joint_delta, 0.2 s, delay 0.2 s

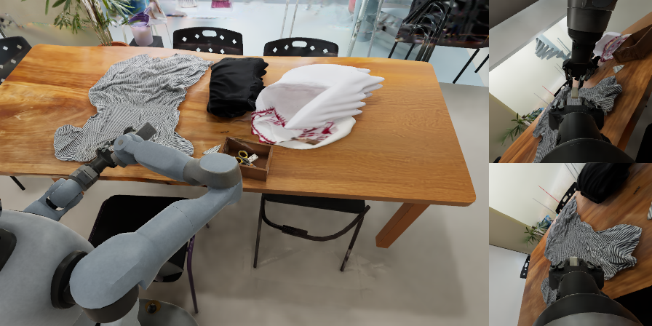R joints 18 63 -67 94 146 26 38, 638 75 131, 71 39 -58, -22 -67 -71, 25. L joints 60 -66 -8 -108 21 19 1, 592 109 127, 96 -25 -14, -28 -68 -68, 41. Camera -118 -487 1035, 60 10 -80, 17 -99 0

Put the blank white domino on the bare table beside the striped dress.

R475522524491472517519488 L500500500500500500500499
